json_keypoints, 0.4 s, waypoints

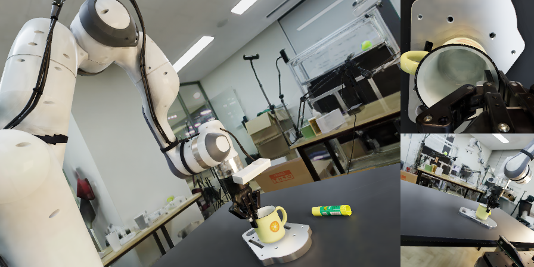R 499 37 96, -1 1 -100, -99 14 1, 7. Camera -60 -474 378, 71 70 6, 65 -62 -44
{"arm": {"points": [500.2, 36.0, 216.0, 512.1, 35.5, 95.9, 485.4, 39.4, 96.2]}}

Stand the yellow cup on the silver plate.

{"arm": {"points": [505.0, 28.9, 253.7, 537.4, 26.4, 133.6, 473.1, 36.3, 133.7]}}
